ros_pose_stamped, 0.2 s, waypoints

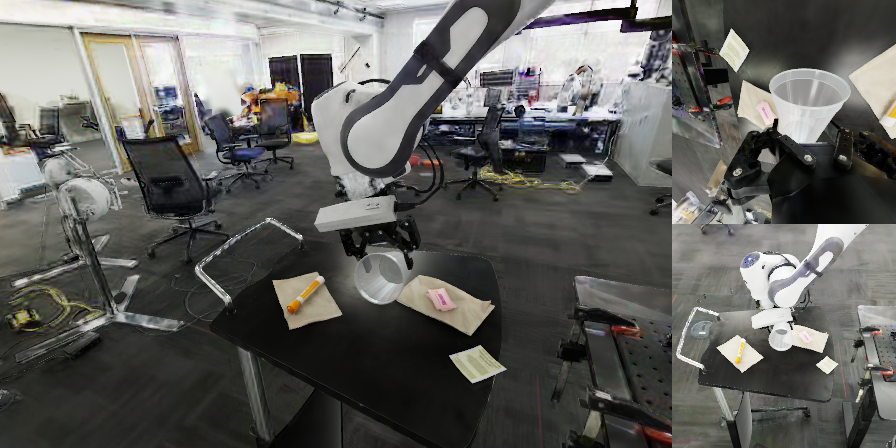R 542 -21 77, -27 -10 -96, 96 6 -27, 78. Camera 370 540 443, 41 -81 -42, -90 -43 -5
pose: {position: {x: 0.5420, y: -0.0210, z: 0.0773}, orientation: {x: -0.675, y: -0.724, z: 0.127, w: 0.065}}
gripper: {position: 0.0775}

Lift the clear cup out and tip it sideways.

pose: {position: {x: 0.5736, y: -0.0431, z: 0.0483}, orientation: {x: -0.672, y: -0.708, z: 0.214, w: -0.025}}
gripper: {position: 0.0379}
